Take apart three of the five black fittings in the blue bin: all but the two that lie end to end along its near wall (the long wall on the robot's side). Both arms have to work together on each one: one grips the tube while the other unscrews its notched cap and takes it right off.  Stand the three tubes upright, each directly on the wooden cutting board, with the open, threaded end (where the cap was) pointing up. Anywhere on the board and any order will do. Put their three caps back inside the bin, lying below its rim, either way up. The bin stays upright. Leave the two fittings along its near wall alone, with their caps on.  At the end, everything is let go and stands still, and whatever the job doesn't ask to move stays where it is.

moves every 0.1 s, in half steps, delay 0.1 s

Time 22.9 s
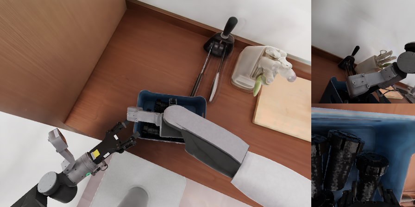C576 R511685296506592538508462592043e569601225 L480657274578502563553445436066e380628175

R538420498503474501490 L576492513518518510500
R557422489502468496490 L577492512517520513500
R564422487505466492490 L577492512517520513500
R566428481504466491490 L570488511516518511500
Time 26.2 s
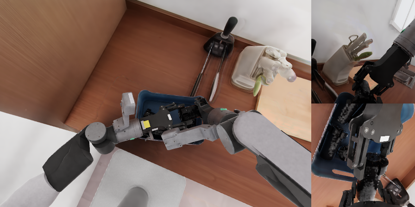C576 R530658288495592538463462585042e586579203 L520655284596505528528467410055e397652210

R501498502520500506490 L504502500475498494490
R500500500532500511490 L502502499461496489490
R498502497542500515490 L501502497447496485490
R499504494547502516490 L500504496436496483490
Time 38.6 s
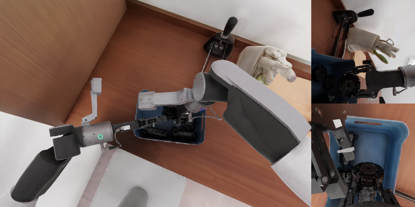C576 R514665286482598502499498600043e572579224 L501652279593527524530405491066e391648200

R561462489514480503490 L535486507508508509500
R533480492508490502490 L521494504505504504500
R513492499 L510494501e513504502
hold
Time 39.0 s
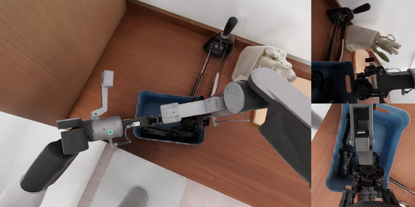C576 R524659284480598507487490599043e580575214 L507650280593531521534407485066e395651208

hold
hold
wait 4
L519508507500504500505
L536514513499508498505
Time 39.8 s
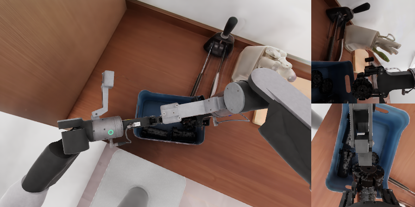C576 R524659285480598508486489598043e580575214 L507651280593531521534407485066e397651208

L553514517499512498500
L560514518500512500500
L549508512502508499500
L536504506
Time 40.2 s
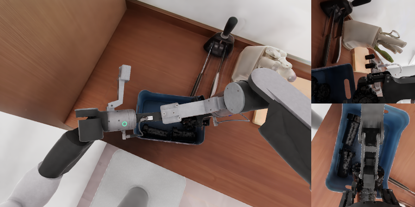C576 R524658285480598508486489598043e580575214 L517654284594531514533407483070e402654216

L519502500
L507498500
hold
L503496501
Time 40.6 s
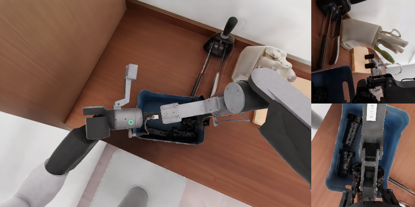C576 R524658285480598508486489598043e580575214 L520655284594531513533407483070e405654218

L503496501
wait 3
L502500499500500500460
L500500500500500500460
L500500500500500500460
L500500500500500500460
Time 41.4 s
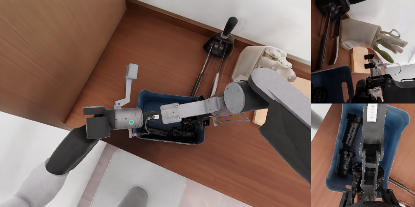C576 R524659284480598508486489599043e580575214 L520655284594530513532407483055e405654218

L500500500500500500460
L500500500500500500460
R500500500511502503490 L500500500490496499490
R501500502521504504490 L500500500480492498490
